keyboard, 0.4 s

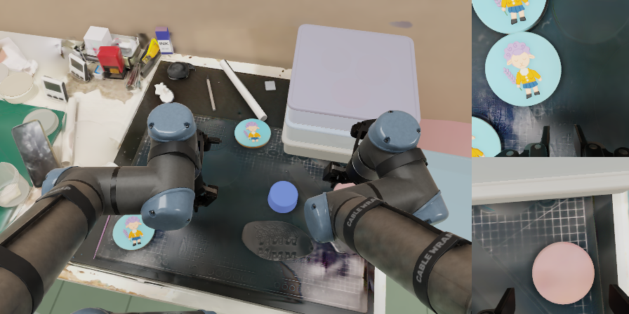R 276 816 428, 4 99 17, 97 0 -24, 87. L -104 796 373, 0 100 0, 99 0 -12, 27. Camera 875, 0 85 53, 100 0 0

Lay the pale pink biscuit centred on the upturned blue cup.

R> d2 x1
